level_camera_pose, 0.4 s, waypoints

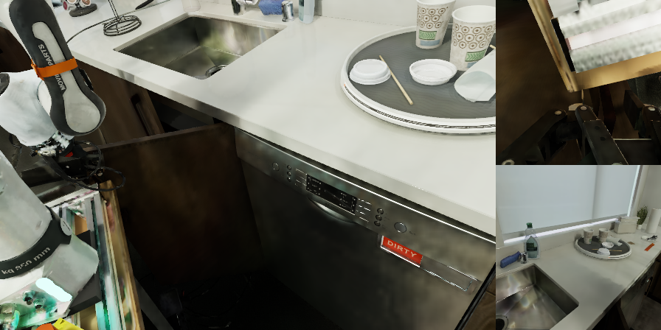R -524 559 642, -2 97 26, -99 0 -11, 36. Camera 1207, -12 67 73, 98 17 0
R369640411498597526401500489036

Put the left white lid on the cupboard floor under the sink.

R369639411498597526401501489035
